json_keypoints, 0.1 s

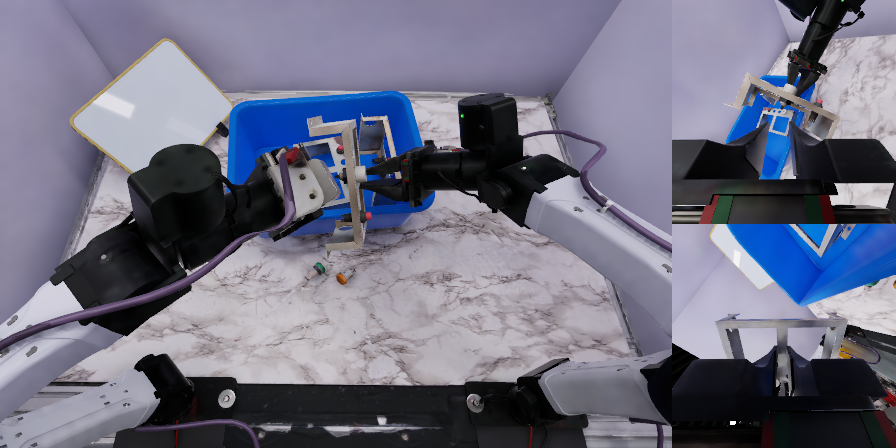R 309 -16 240, 28 84 -46, -70 -15 -70, 15. L 252 63 304, 62 -75 -23, -76 -50 -43, 34. Camera -24 32 715, 47 0 -89, 1 -100 1
{"right": {"points": [274.6, -117.1, 295.3, 321.1, -13.8, 251.9, 296.4, -19.1, 227.2]}, "left": {"points": [177.0, 152.3, 331.9, 231.3, 49.3, 292.4, 272.1, 76.1, 315.6]}}

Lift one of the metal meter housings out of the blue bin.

{"right": {"points": [277.1, -131.9, 282.1, 311.8, -18.9, 259.3, 299.5, -20.0, 243.6]}, "left": {"points": [187.7, 159.6, 323.8, 226.7, 50.6, 282.2, 260.8, 60.6, 323.5]}}
